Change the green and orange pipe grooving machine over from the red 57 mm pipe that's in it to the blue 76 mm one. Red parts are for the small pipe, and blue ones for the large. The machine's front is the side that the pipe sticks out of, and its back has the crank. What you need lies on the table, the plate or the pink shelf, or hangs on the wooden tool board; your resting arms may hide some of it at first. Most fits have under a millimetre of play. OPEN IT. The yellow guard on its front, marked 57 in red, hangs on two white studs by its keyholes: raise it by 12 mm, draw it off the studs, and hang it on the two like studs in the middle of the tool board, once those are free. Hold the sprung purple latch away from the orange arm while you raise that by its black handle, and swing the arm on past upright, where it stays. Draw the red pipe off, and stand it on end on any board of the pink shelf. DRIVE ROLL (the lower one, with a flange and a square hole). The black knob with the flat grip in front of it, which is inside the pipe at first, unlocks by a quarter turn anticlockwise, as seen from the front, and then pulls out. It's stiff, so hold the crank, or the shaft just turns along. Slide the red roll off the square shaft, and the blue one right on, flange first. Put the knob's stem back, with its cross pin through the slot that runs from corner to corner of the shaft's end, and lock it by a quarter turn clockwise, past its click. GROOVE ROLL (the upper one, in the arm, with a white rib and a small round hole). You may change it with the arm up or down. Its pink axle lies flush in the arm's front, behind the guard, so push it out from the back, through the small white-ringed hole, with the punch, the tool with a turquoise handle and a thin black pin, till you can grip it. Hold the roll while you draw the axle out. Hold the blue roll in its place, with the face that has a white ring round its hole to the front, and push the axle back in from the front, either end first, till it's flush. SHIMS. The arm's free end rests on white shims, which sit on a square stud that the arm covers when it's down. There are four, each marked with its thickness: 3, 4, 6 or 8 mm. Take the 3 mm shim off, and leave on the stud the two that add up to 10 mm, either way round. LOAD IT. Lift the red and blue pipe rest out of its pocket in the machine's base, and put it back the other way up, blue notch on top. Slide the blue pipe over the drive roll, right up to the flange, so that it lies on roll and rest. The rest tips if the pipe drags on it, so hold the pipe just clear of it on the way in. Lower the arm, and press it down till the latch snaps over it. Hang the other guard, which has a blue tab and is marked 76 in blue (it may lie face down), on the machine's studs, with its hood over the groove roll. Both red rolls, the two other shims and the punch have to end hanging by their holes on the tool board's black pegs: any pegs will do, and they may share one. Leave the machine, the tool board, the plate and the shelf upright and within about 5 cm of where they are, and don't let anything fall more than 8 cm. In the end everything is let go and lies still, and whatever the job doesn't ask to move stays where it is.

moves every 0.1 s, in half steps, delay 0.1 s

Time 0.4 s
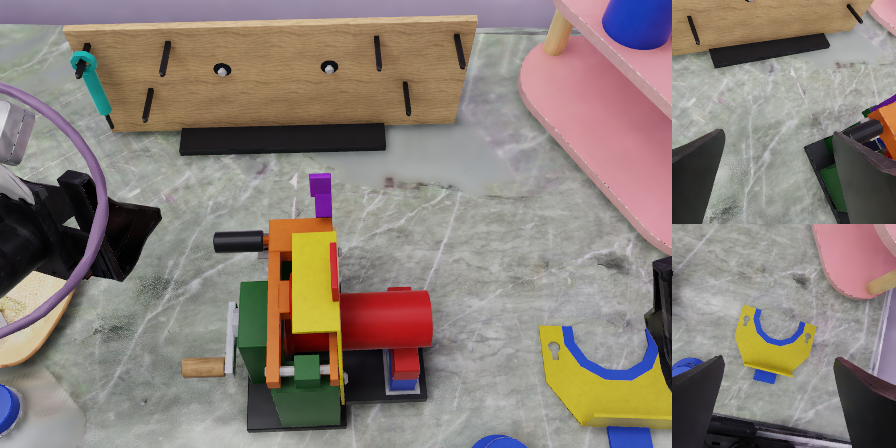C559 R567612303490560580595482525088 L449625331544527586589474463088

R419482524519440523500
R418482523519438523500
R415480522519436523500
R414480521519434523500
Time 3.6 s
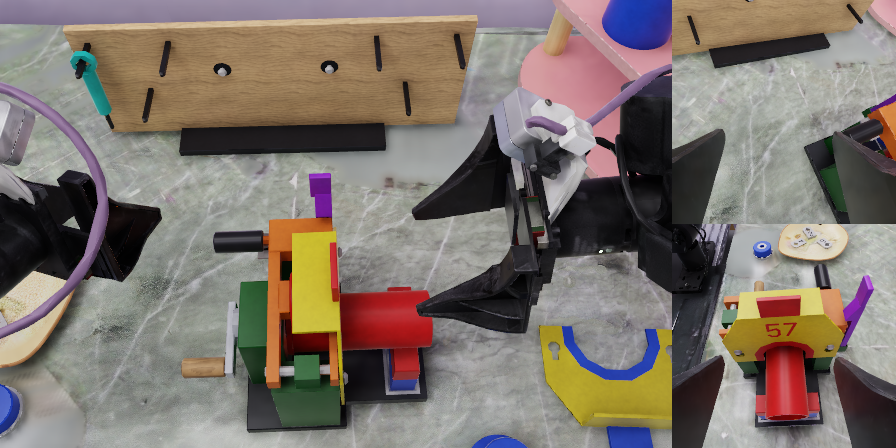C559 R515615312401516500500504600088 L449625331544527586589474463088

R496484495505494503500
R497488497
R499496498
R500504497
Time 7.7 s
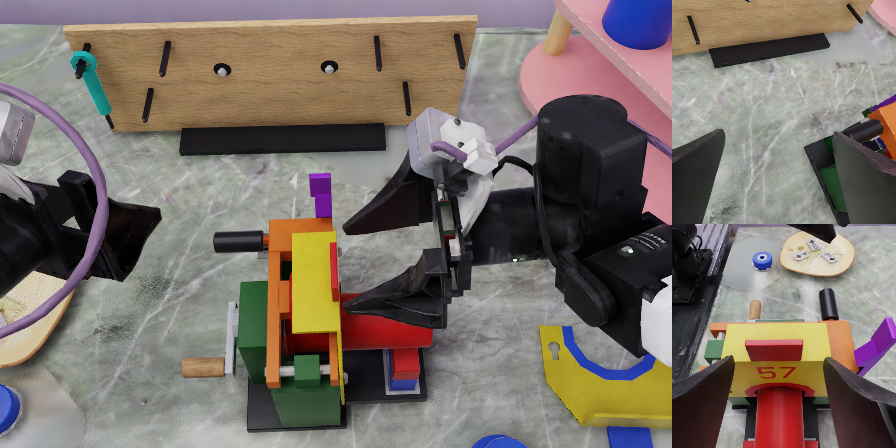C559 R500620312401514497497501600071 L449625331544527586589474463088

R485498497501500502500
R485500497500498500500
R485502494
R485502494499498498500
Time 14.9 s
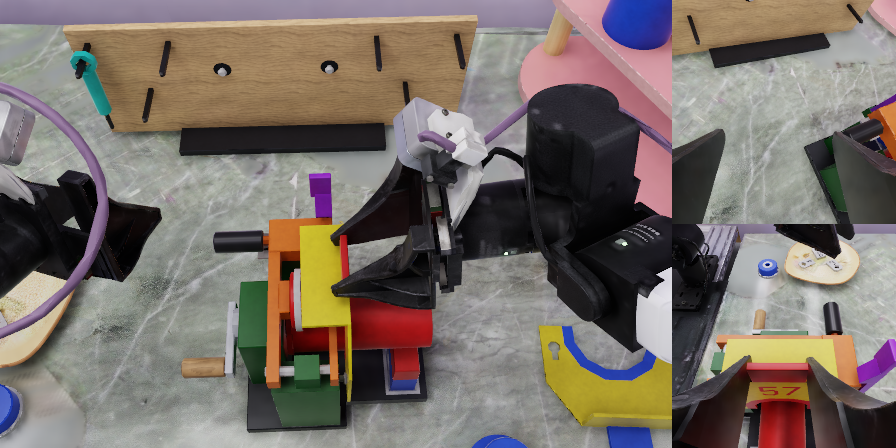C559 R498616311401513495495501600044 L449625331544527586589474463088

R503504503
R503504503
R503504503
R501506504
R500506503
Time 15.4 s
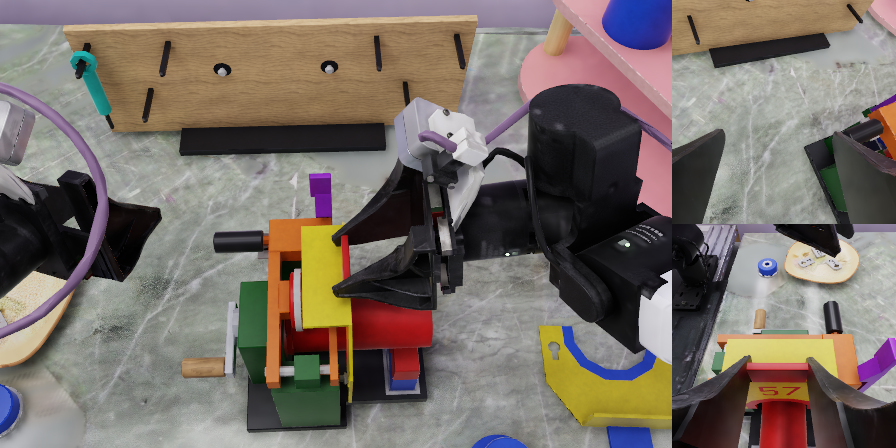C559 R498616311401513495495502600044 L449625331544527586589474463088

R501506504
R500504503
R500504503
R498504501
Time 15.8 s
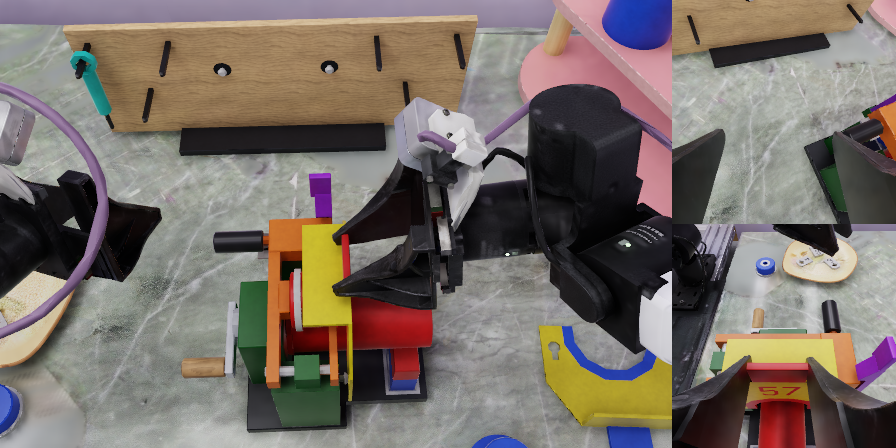C559 R498616311401514496496501600044 L449625331544527586589474463088

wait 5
R506504501
R511504501
R510504500
R509504498
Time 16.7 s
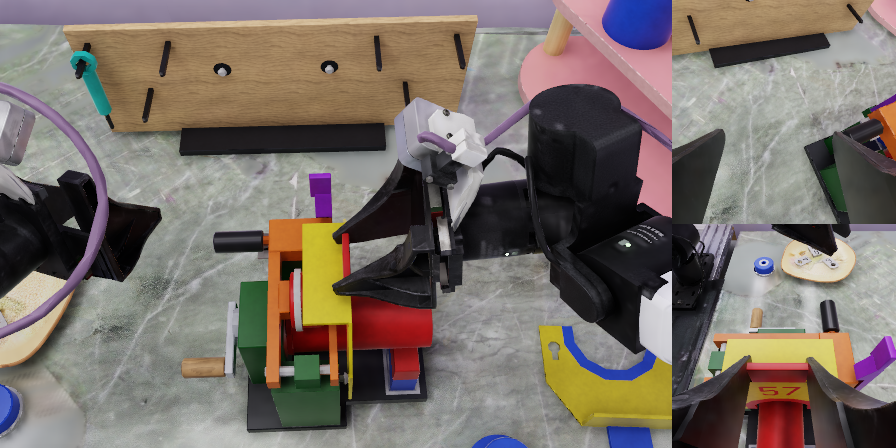C559 R498617312401514497497500600044 L449625331544527586589474463088

R507502497
R506504495
R506502495
R503502495
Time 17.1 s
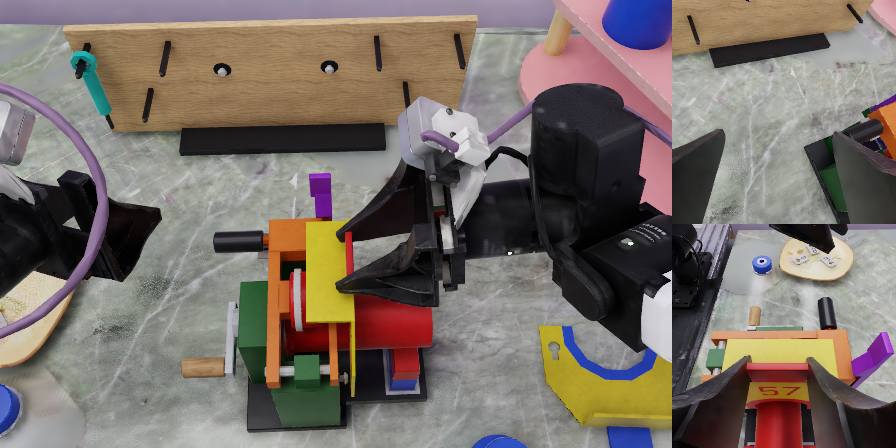C559 R499617312401514497497501600044 L449625331544527586589474463088

R502502493
R501500494
R501500494
hold
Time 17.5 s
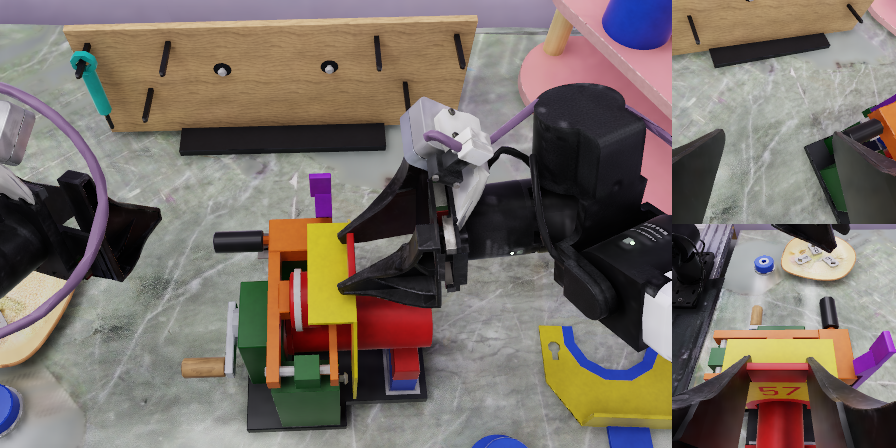C559 R499617312401514496496501600044 L449625331544527586589474463088

hold
hold
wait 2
R512486506489514493490
R526472510482526487490
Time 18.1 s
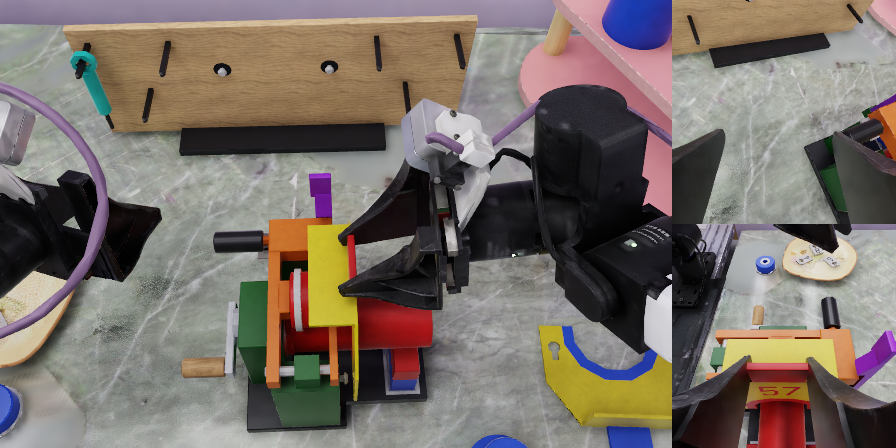C559 R499617311401514496496501600044 L449625331544527586589474463088

R540434514481542482490
R548398521482552481490
R538380528488558482490
R533382540491564482490
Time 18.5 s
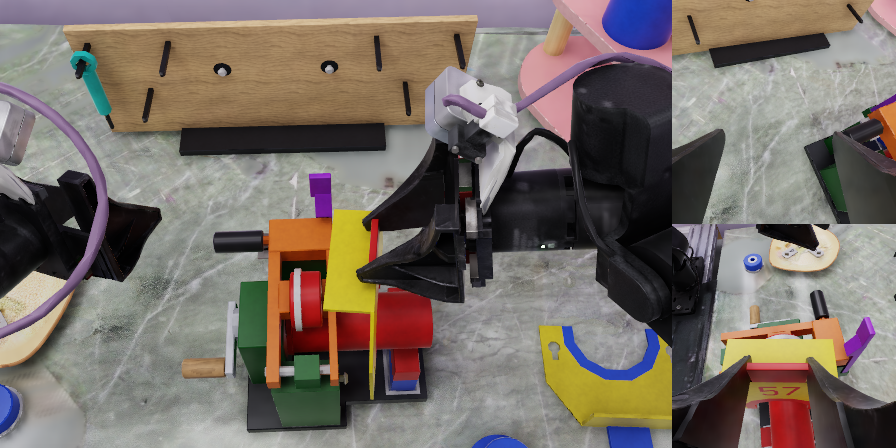C559 R503610311402520507508505599044 L449625331544527586589474463088

R518402557492568481490
R507418569492568481490
R490420577497568487490
R482420592504570492490
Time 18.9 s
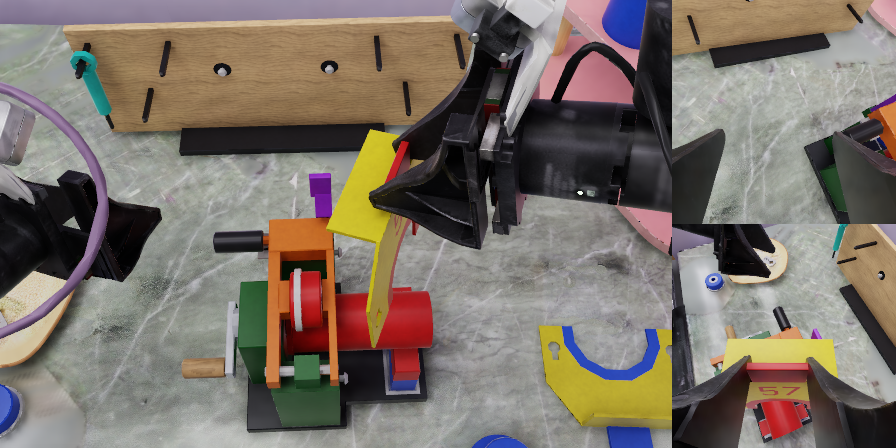C559 R506588317410526536537501593044 L449625331544527586589474463088

R479432604507570497490
R477436611510570500490
R482440618512570506490
R485438618514566511490
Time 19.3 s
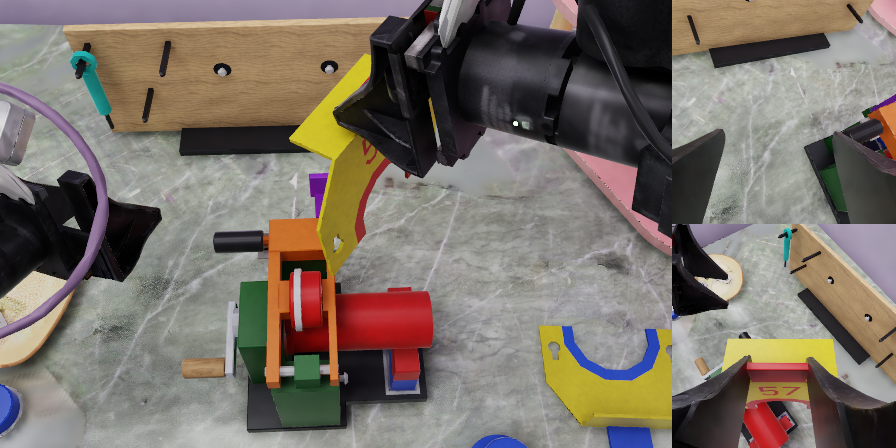C559 R501580328424529558560497580044 L449625331544527586589474463088

R491444597514556514490
R491454597517556517490
R488462600518556519490
R487460585519548521490
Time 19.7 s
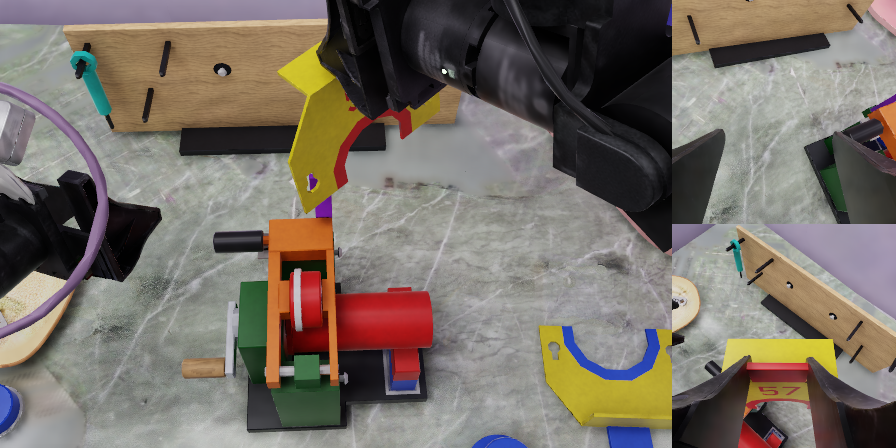C559 R499580341440529574577495564044 L449625331544527586589474463088

R485472587519550521490
R484482585520552525490
R483474575522548524490
R475490574521550526490
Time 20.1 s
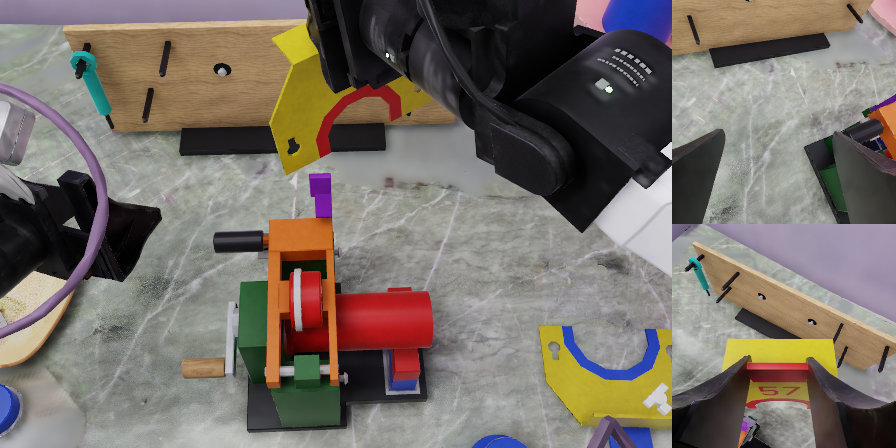C559 R497584351455527585587494548044 L449625331544527586589474463088

R471504572521554526490
R474496560521548526490
R467512552520546525490
R467522545519544523490
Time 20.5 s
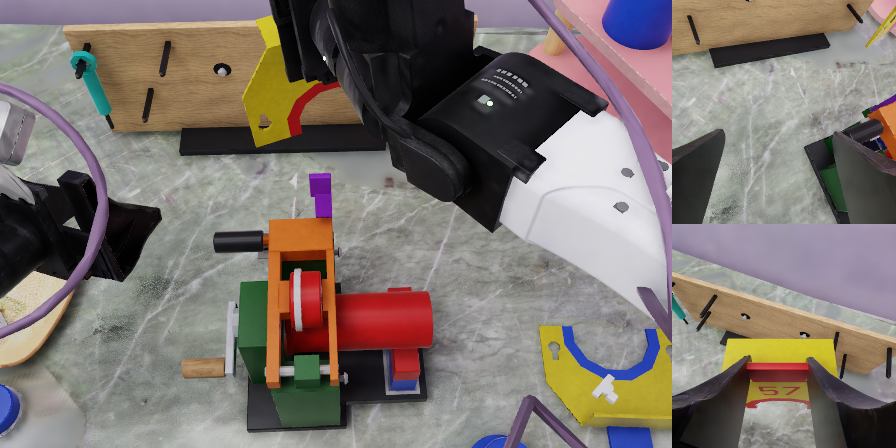C559 R493590359468522592594495534044 L449625331544527586589474463088

R463530543522548524490
R472522533516538520490
R470530527515536519490
R474522521514532517490
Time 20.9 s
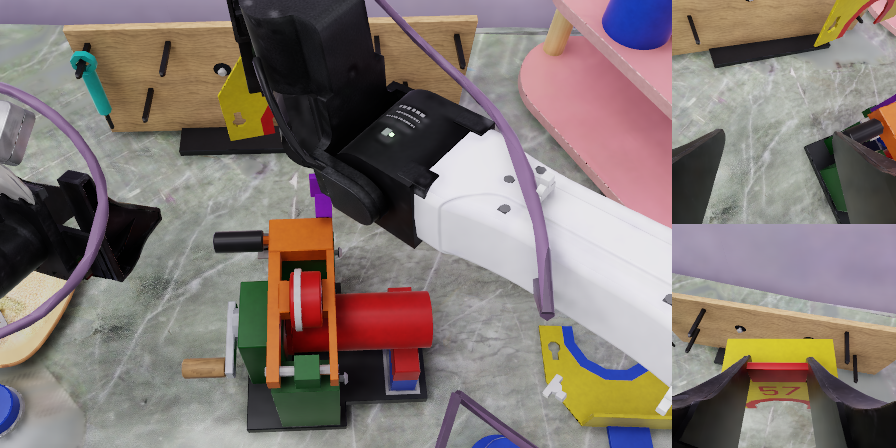C559 R487599364483518597598497518044 L449625331544527586589474463088

R471516521517532517490
R465520518515528516490
R474500513514522517490
R481484515514518517490
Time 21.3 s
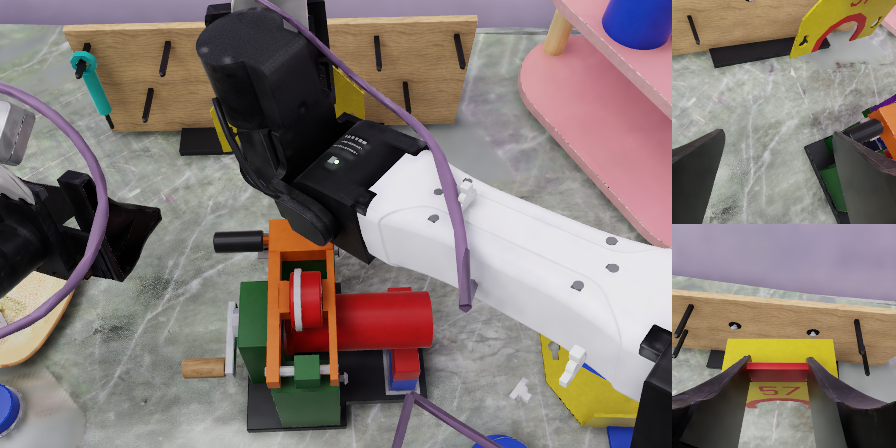C559 R483609366491517598599495510044 L449625331544527586589474463088

R488468517515516519490
R488466520515514519490
R485478520513514516490
R487488518510512512490
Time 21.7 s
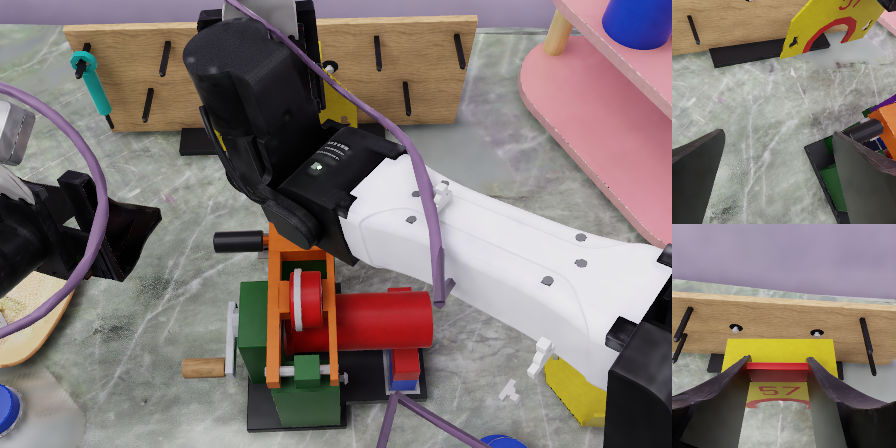C559 R482611367493516598600496507044 L449625331544527586589474463088

R487490518509512511490
R488488517509512511490
R489484519510512512490
R494478515510512512490
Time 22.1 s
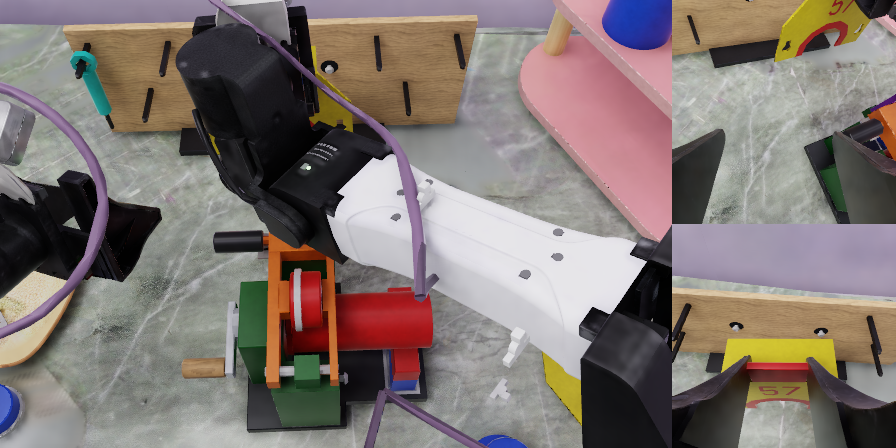C559 R480613368494517598600495507044 L449625331544527586589474463088

R496476511510512512490
R496474511510512512490
R496472511510510512490
R496472511510512512490
R496474508510510512490
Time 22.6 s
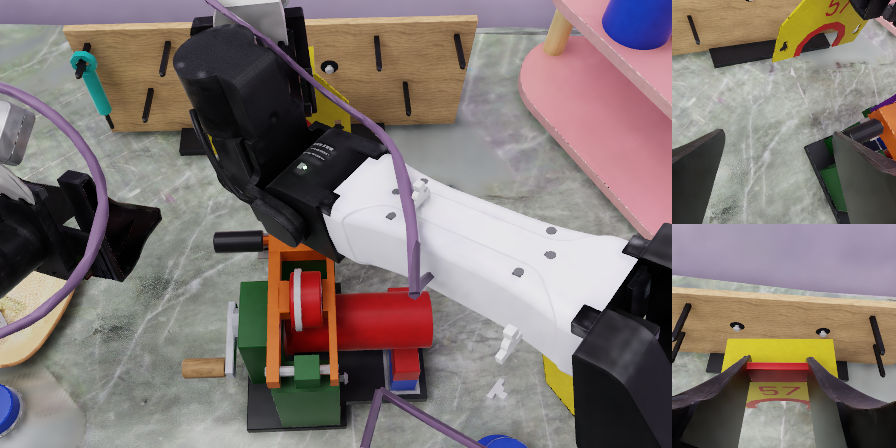C559 R480614369494517598600495507044 L449625331544527586589474463088

R496476508509510511490
R498484504508508509490
R498490501505504506490
R496496498
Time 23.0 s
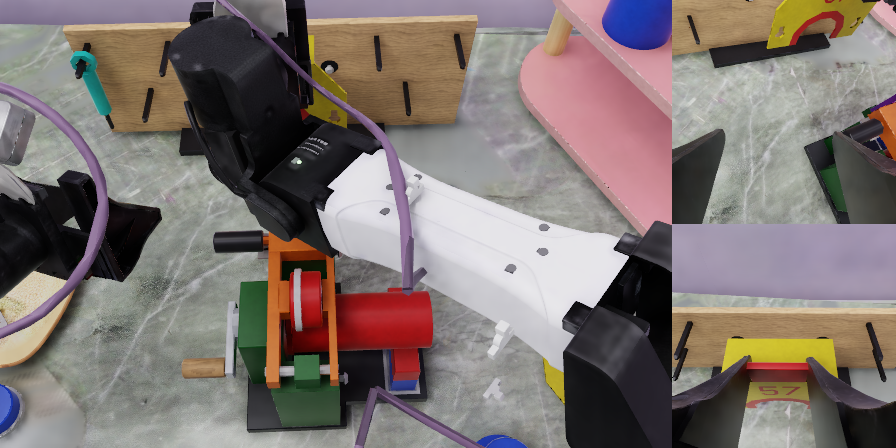C559 R480611370498513599600499502044 L449625331544527586589474463088

R496500495
R496504495
R497506497
R499506498
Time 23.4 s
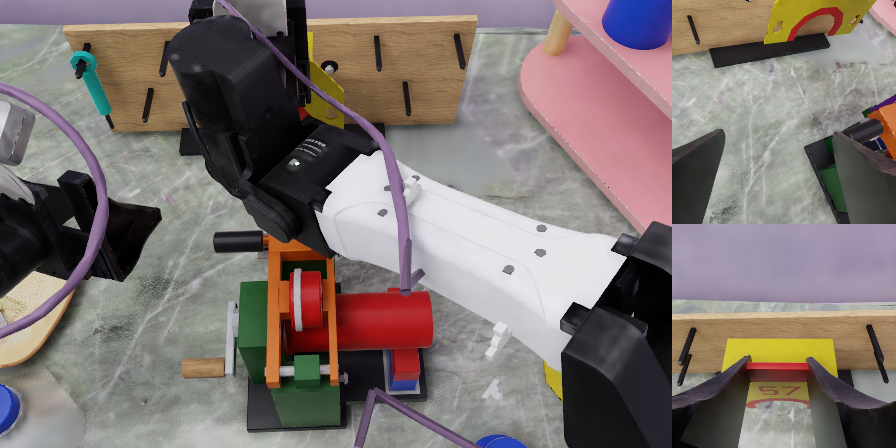C559 R480610370499511599600501501044 L449625331544527586589474463088

R499506498
R500506500
R500506500
R499506498
R499506498
R499506498
R500506500
R502506499
R502506499
R502504499
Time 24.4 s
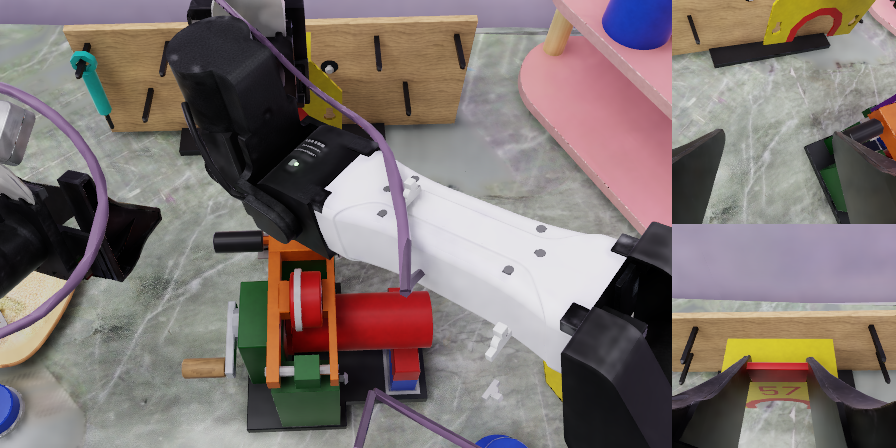C559 R479610370498511599600501502044 L449625331544527586589474463088

R502504499
hold
hold
hold
hold
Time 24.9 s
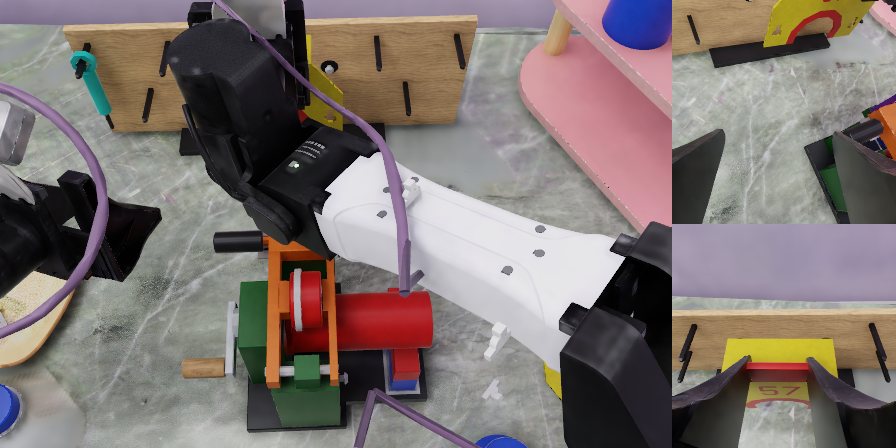C559 R479611370498512599600501502044 L449625331544527586589474463088

hold
R496502524500496497490
R489506547500492497490
R490510570502492496490
R494510585502496496490
R507504569
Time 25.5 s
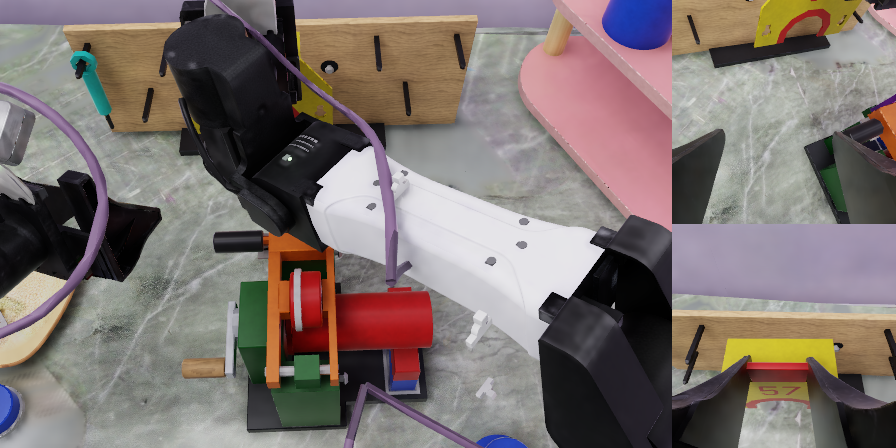C559 R476613374494512599600501506044 L449625331544527586589474463088

R510498556
R506494546
R501494546
R503500549
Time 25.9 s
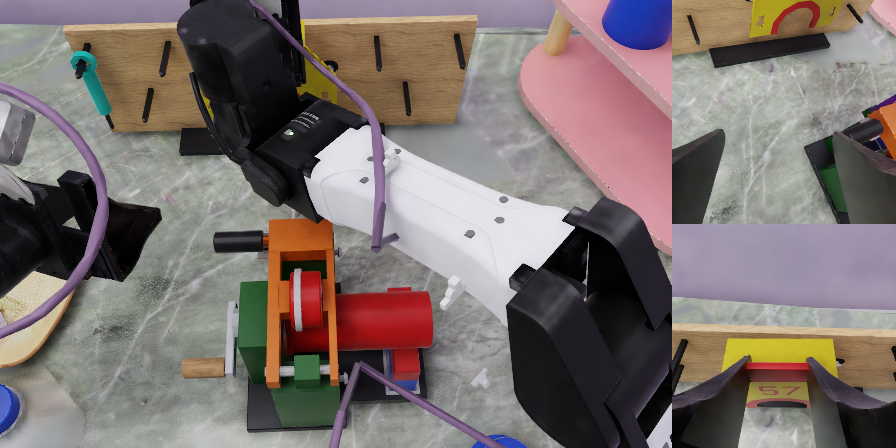C559 R477616381495513599600499506044 L449625331544527586589474463088

R508504542
R511498540502502499490
R510490535
R509482534503504500490
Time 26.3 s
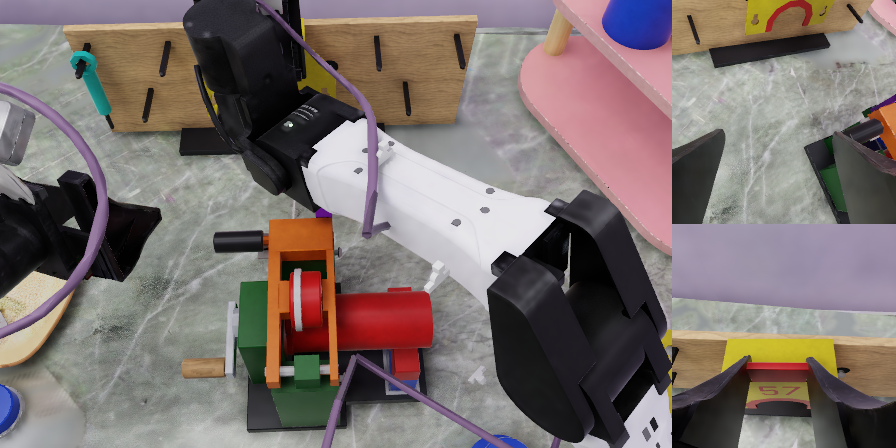C559 R477619386494514599600499506044 L449625331544527586589474463088

R510474535507504502490
R512472537508506504490
R512478531507506502490
R513480526504504502490
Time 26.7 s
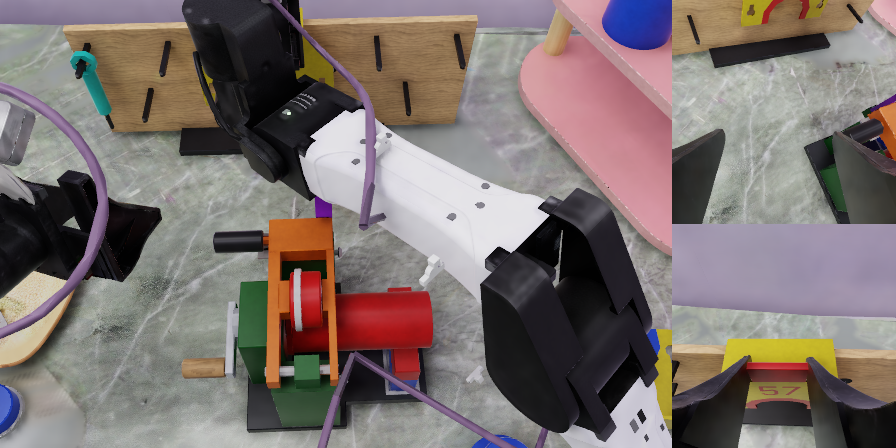C559 R476618388494513599600500506044 L449625331544527586589474463088

R512484518
R513484516
R513482516
R511480517506504501490
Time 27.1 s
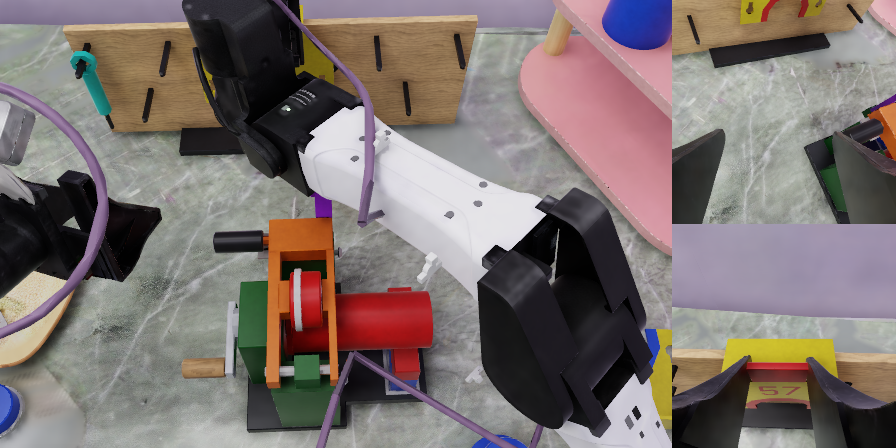C559 R476618390495513599600500505044 L449625331544527586589474463088

R510482515504504502490
R509490511
R504500505
R502506499
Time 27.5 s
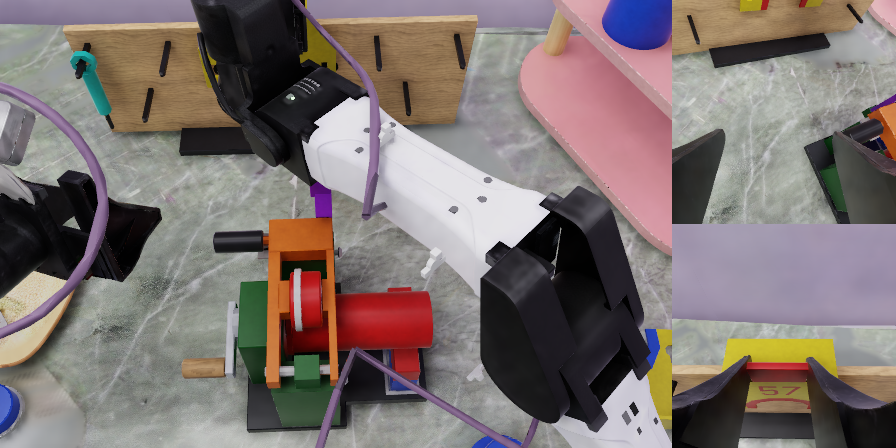C559 R478615392496511599600502504044 L449625331544527586589474463088

R499506498
R499504498
hold
hold
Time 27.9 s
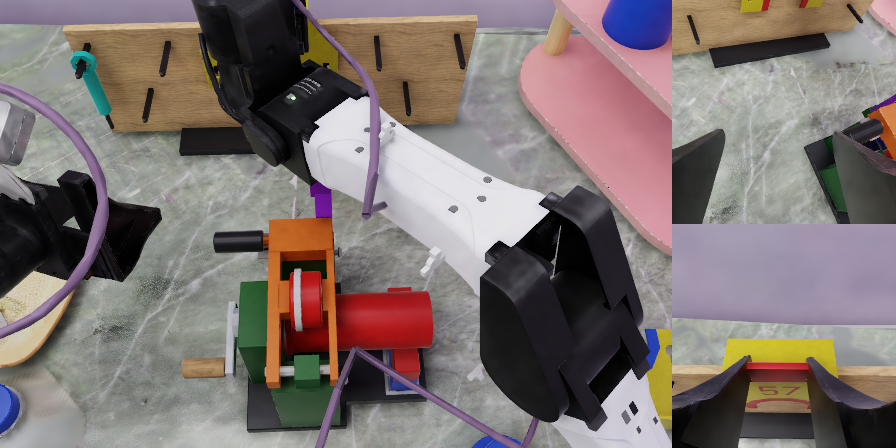C559 R478616392496511599600501504044 L449625331544527586589474463088

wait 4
R499500498
R501502502
R504504505
R504502505
R503500503
R503500503
R503500503
R503500503
R503502503
R503500503
R503502503
R503500503
hold
hold
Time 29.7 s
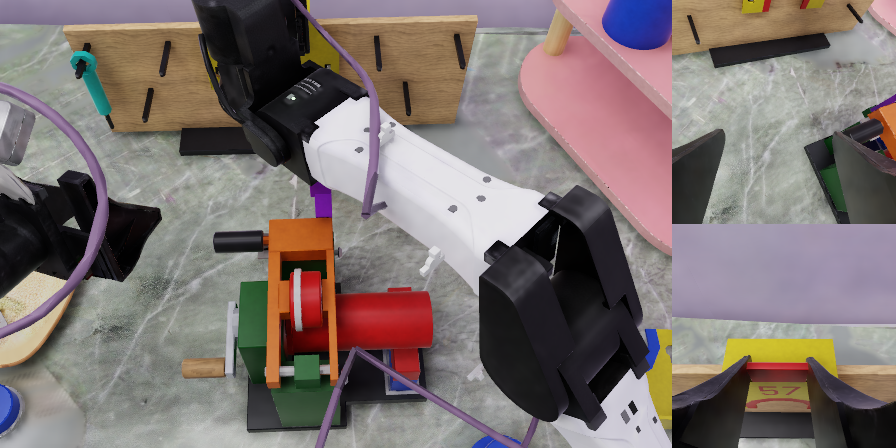C559 R478616392497511599600500503044 L449625331544527586589474463088

hold
hold
hold
hold
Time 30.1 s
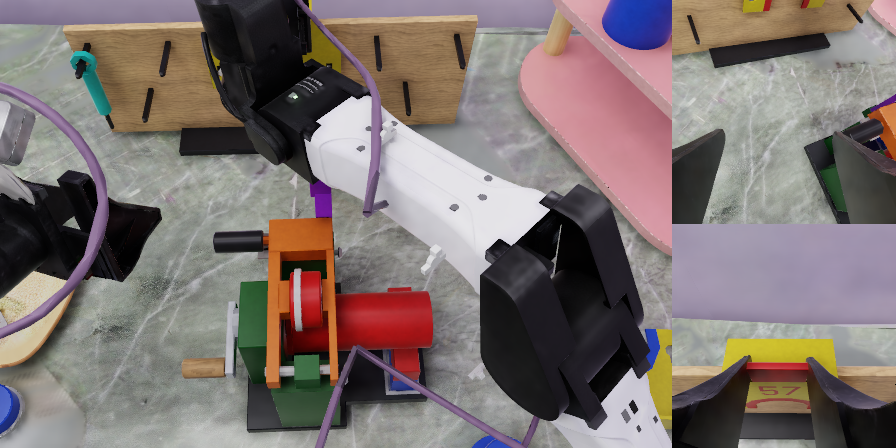C559 R479616392497511599600501503044 L449625331544527586589474463088

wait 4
R500504500
R500506500
R501508502
R501510502
R501506502
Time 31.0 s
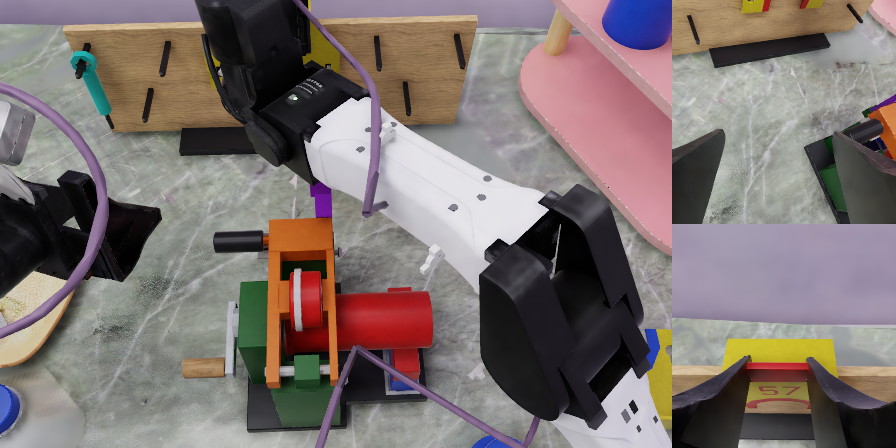C559 R478616392497511599600501503044 L449625331544527586589474463088

R501502502
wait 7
R501496502
R501490502503500500490
R498484501
R499484506
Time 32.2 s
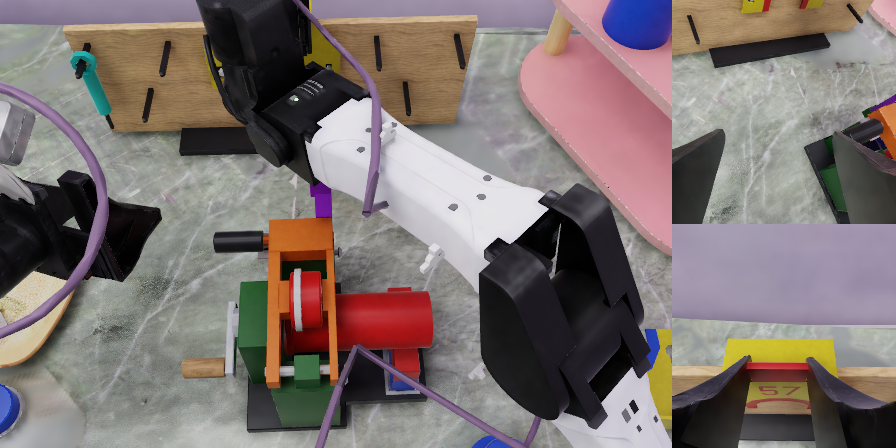C559 R479617393497511599600501503044 L449625331544527586589474463088

R499484508
R500484513
R501484514
R502490509
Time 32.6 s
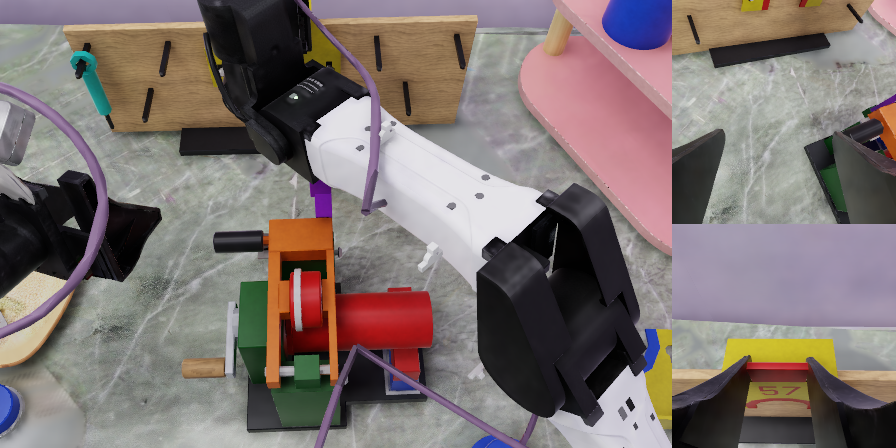C559 R479616394497510599600500503044 L449625331544527586589474463088

R501496504500498500490
R501502502
hold
R503502503
R503502503
R503502503
R503502503
R503502503
R503502503
R503502503
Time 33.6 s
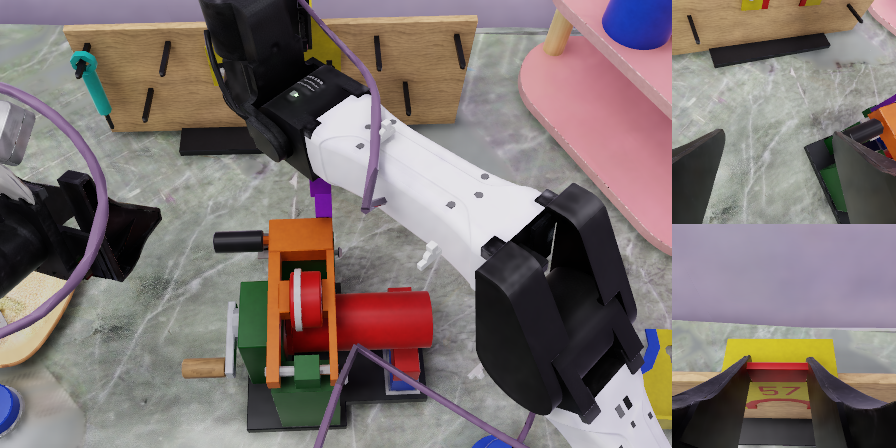C559 R478617394496511599600500504044 L449625331544527586589474463088

hold
hold
hold
hold
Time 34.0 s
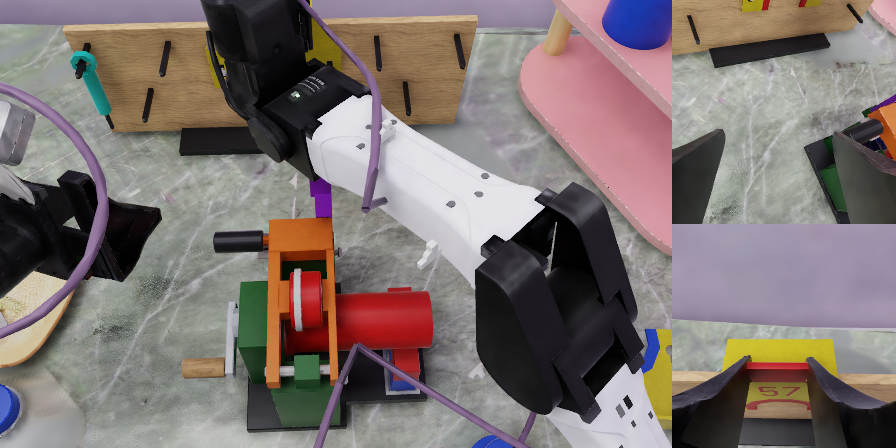C559 R479617394496511599600500504044 L449625331544527586589474463088

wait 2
R500504500
R499508498
R497512500501500502490
R497518497
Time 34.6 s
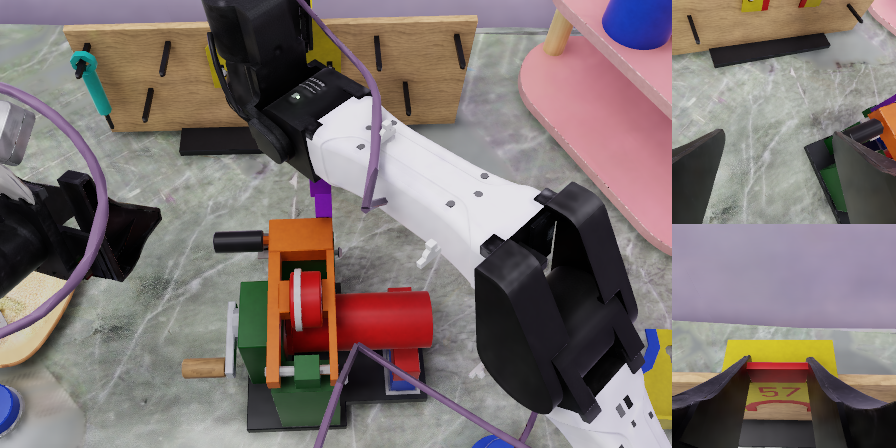C559 R479617395496510599600501504044 L449625331544527586589474463088

R497522497497500500490
R496520495
R495514494
R495512494
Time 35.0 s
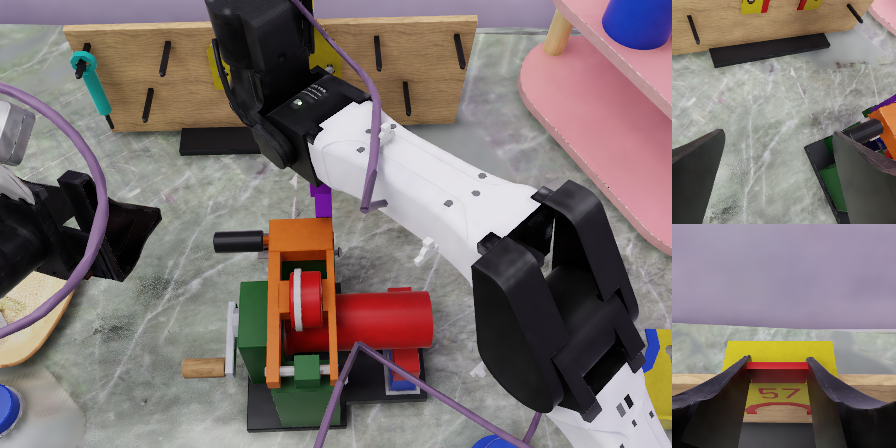C559 R479618395496509600600502504044 L449625331544527586589474463088

R495512494
R495512494
R495514494
R495512494
R495512494
R495512494
R495512494
R495512494
R495510494
R496510495
R499508496
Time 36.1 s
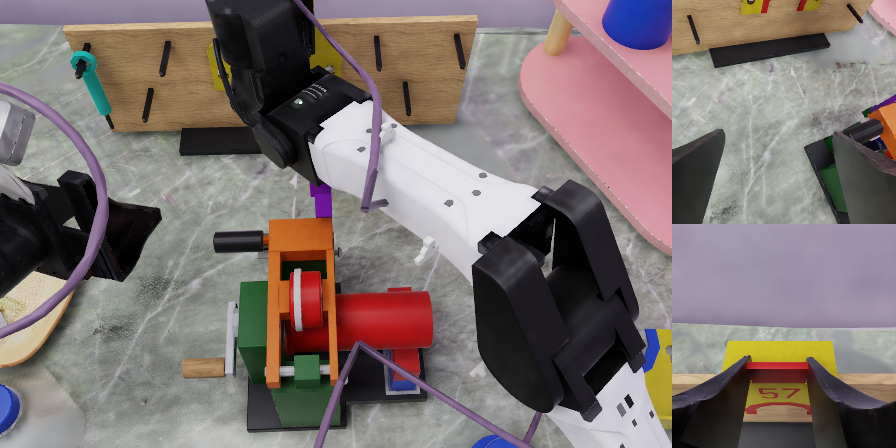C559 R479619395497509600600503503044 L449625331544527586589474463088

R500508497
R500508497
R500508497
R500508497
R500508497
R500506497
R500506497
R499506498
R500506497
R502504499
hold
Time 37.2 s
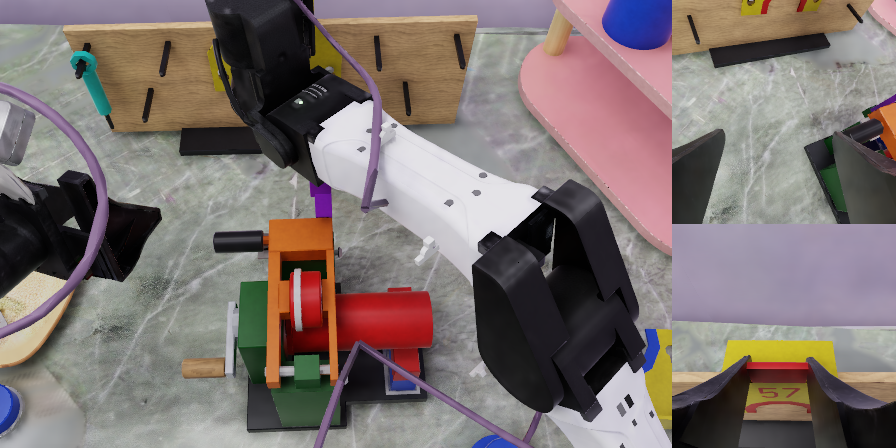C559 R479619395496510599600502503044 L449625331544527586589474463088

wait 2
R502504499499500496526 L490506529502492506460
R502504499499500496526 L478512556503482510460
R502500499499502498522 L470512578506476513468
R497488503 L461510588505472516494
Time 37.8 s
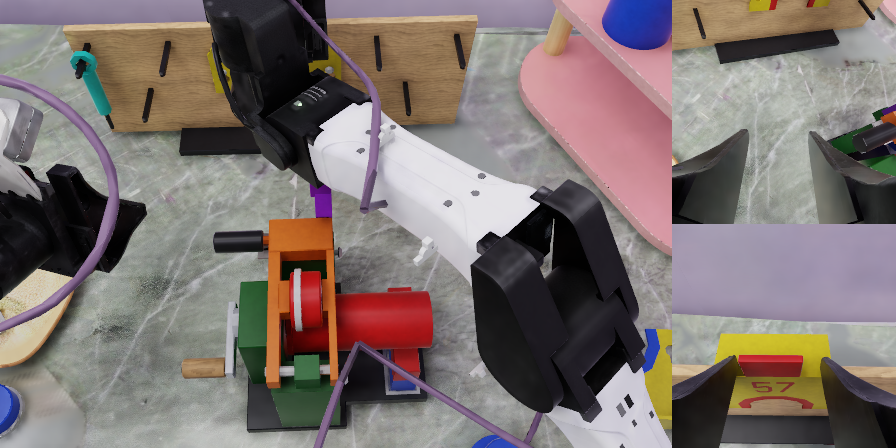C559 R480621395497512599600499503067 L447630335540532586591475467048

R497488503504500505500 L456496589507474518500
R494488502504500505500 L453496592504474520500
R494490502504500505500 L463490569504480515500
R494488502504500505500 L459496567501480517500
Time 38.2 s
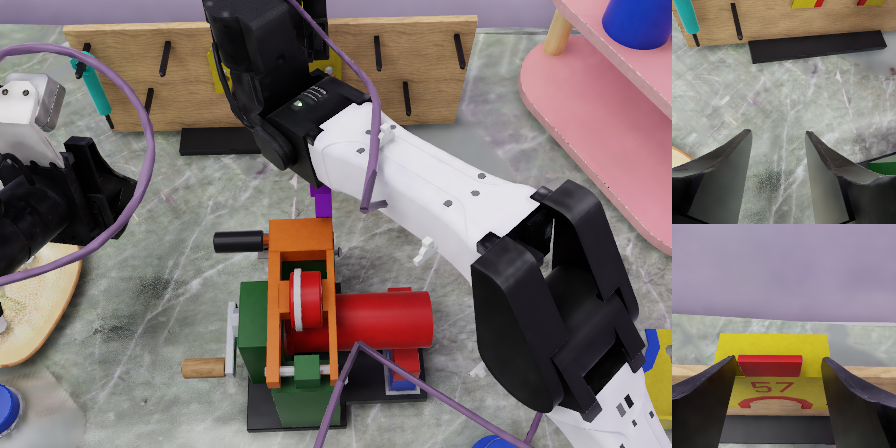C559 R480621395497512599600499503068 L443635344529538588595480477045

R496488501504500505500 L453502569497478518500
R496488501504500505500 L448506578494476521500
R493480488506498508500 L440514582489476522500
R490472475508498509500 L435518576486474521500
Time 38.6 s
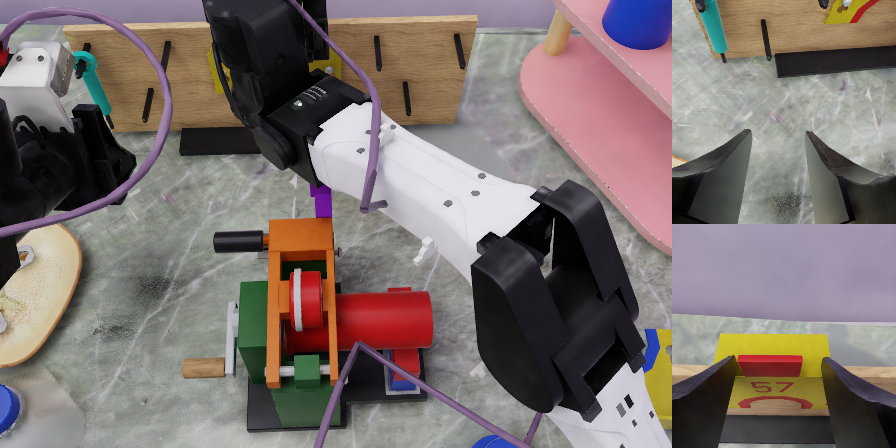C559 R480621395497512599600498503068 L438638356517544588598487487045

R487468464510498512500 L435516573486476521500
R489466458508488509500 L445508578489478519500
R493466457505478506500 L453502582493482516500
R500462462507470505500 L459496587494484515500
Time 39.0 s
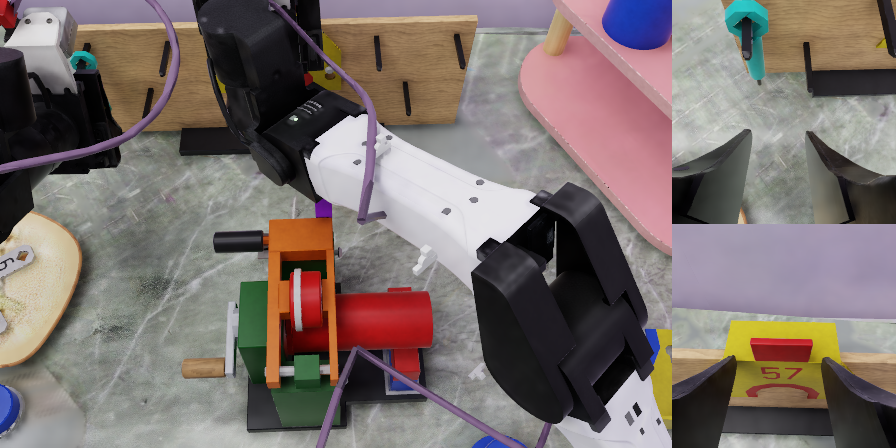C559 R478623390494513599600498506068 L431641368505550587600495497045

R505442478510476510500 L467496560496488511500
R510428477512468511500 L474496531498490510500
R517426473512458511500 L479498506498494507500
R534436462508450507500 L484494503498496504500
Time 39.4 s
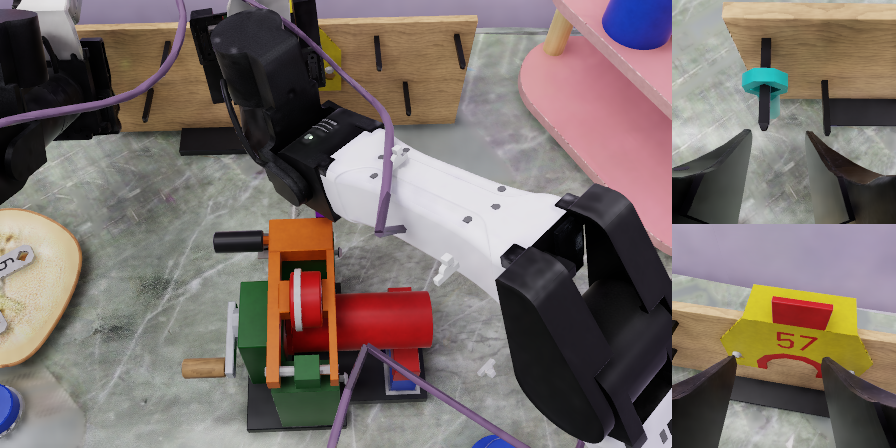C559 R476625384479517596598497521068 L429641377499551586600499502045

R545430461508446507500 L485494504
R552424453512442508500 L487494503
R552424440513440510500 L488492504
R556436432514438511500 L493494503
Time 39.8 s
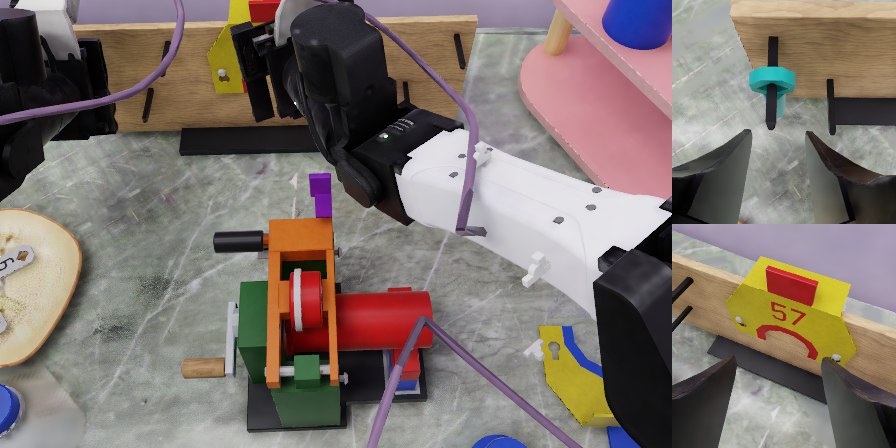C559 R484623377458522588590498544068 L427641377498552586600500503045

R554442430516440513500 L497496503
R541448446518452513500
R541462446520454512500
R544472444521454514500
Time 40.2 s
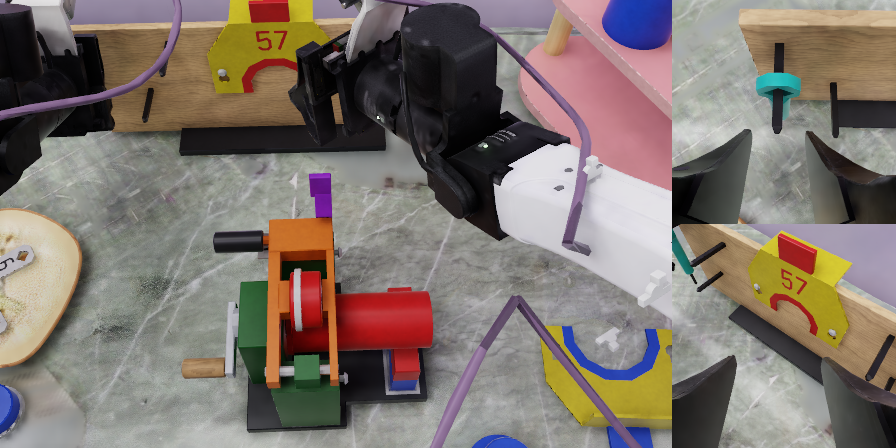C559 R493621368437521575577502564068 L427640377497551586600500503045

R546478445521458514500
R551480446523460515500
R546480442525458516500
R542482440526460513500
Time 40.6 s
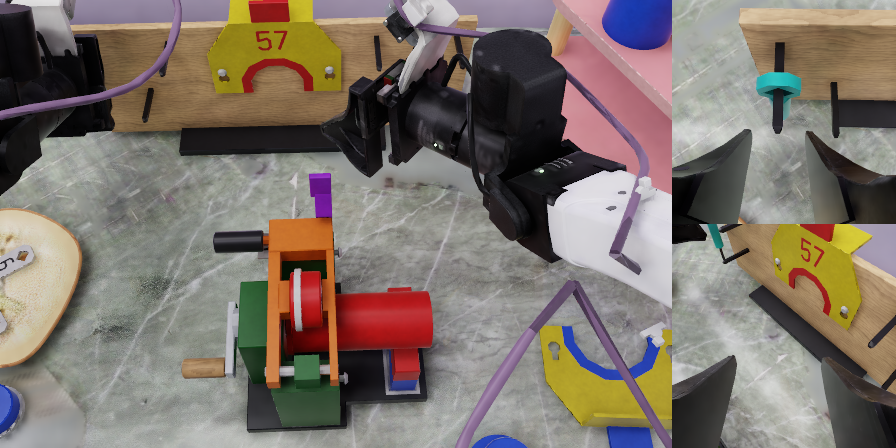C559 R500625361426519564566505575068 L427641377497552586600500503045

R540490435523460512500
R536494430523460512500
R530494432522462511500
R524496424518462509500
